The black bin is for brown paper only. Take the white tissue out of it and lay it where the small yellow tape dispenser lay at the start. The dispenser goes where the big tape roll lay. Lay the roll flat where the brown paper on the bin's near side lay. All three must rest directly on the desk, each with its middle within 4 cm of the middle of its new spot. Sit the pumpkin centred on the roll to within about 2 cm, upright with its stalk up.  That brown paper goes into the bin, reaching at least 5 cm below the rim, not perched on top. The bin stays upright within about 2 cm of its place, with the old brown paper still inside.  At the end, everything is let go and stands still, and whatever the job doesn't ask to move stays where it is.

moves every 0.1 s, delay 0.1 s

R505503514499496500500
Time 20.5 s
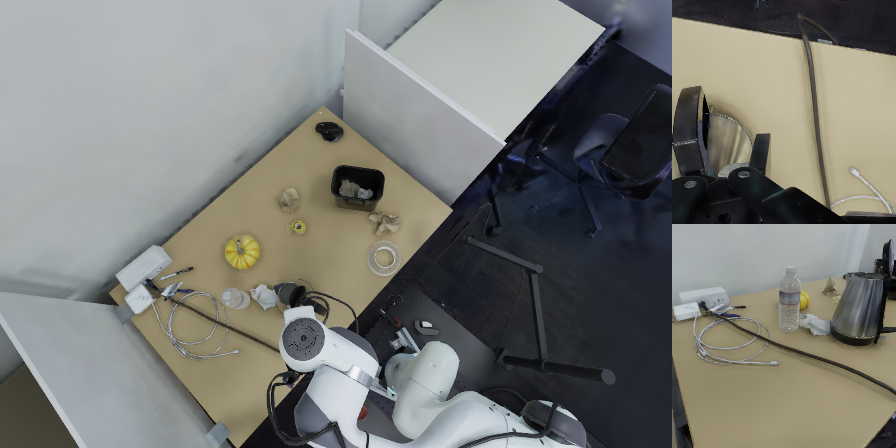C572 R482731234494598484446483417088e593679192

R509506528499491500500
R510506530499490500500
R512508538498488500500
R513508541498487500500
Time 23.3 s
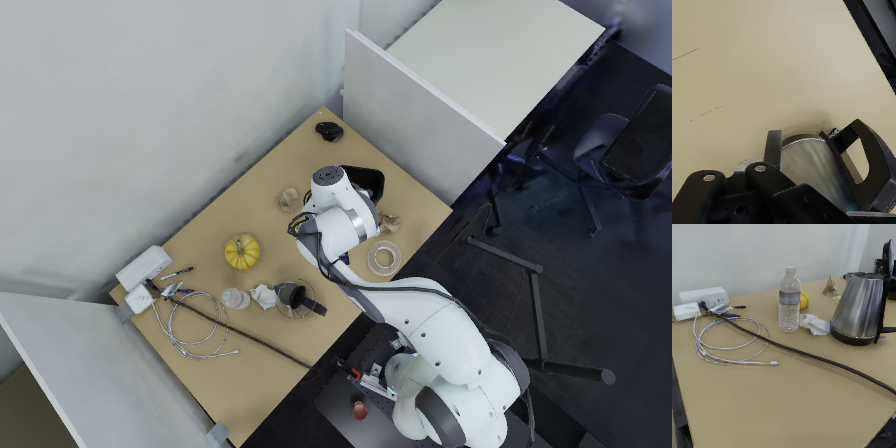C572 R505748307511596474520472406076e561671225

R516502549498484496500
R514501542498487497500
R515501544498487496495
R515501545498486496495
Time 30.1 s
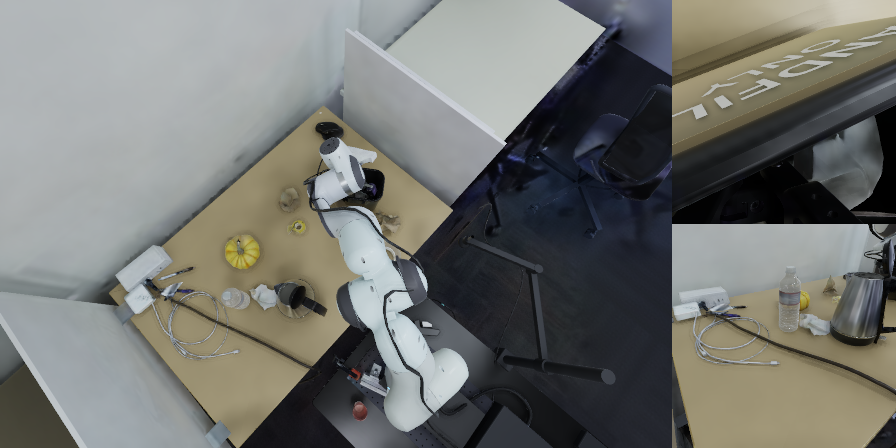C572 R529807378539592494582463457065e527705272

R499507497502504501500
R499505498503503502500
R499504499503503502500
R500504498503503502460
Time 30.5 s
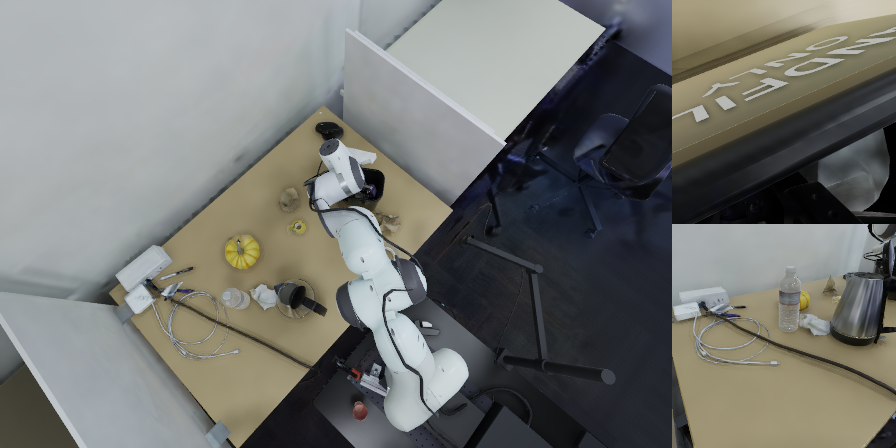C572 R529809378539592494582462457065e527706272

R500504497502504502460
R500503496502503501460
R500502496501502501460
R499500497501501501460
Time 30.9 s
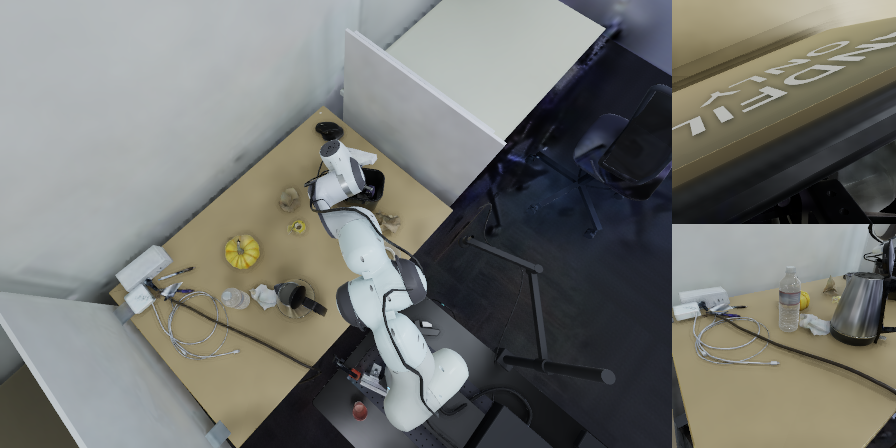C572 R529810379539592495581463455045e527706272

R499498497500501501460
R499498497500501501460
R499498497
R499499498
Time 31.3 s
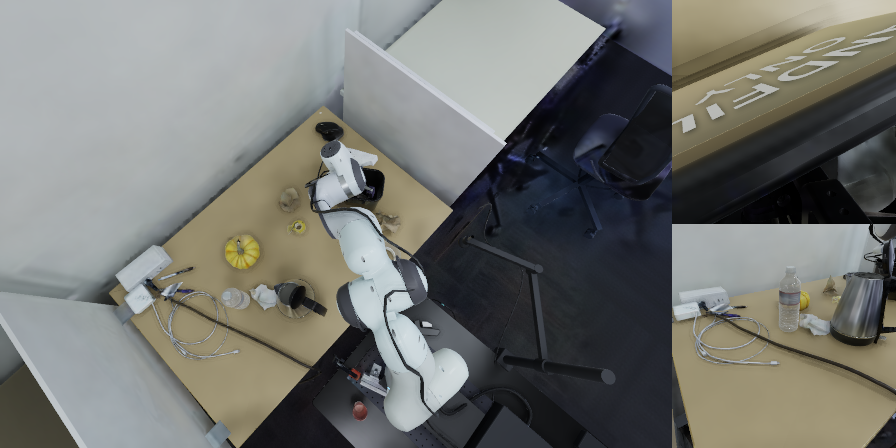C572 R529810378538592495581464454045e527705272

hold
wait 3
R499490501
R498480501
R497470501
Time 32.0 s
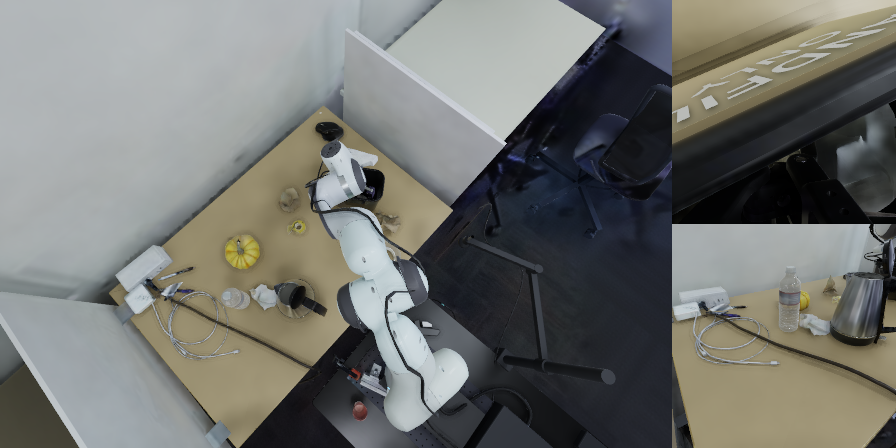C572 R529810377537593495581465453045e528704272

R497462500
R498452499
R498444499
R499438500
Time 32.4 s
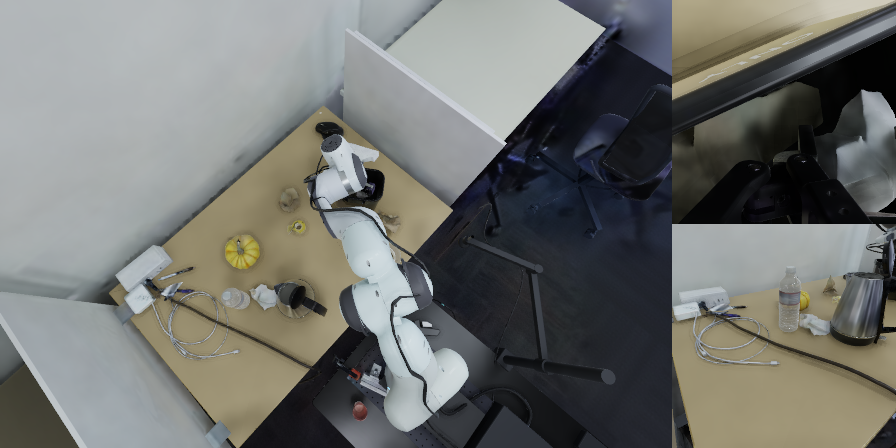C572 R528801378535593496581467452045e529701269

R499435501498500498490
R499435502498507499490
R499436503499514501490
R495446491500521503490
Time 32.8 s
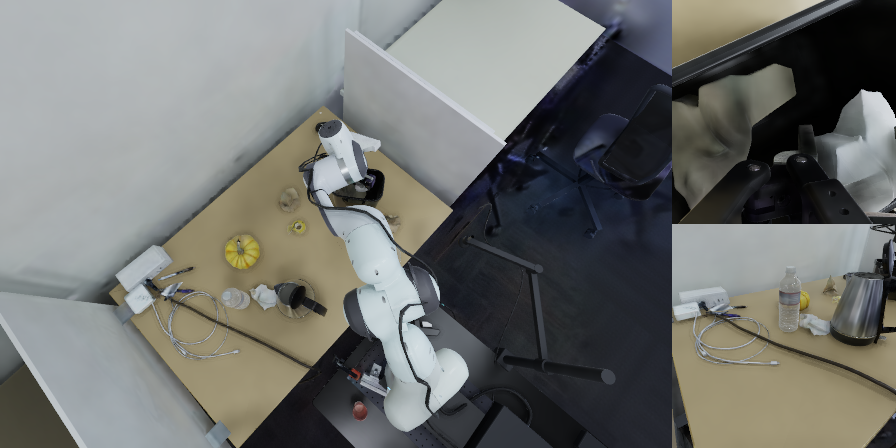C572 R526783377534594494581468450045e532696267

R489457478500525505490
R486474464501525505490
R484485456501524505490
R487494458500520504490
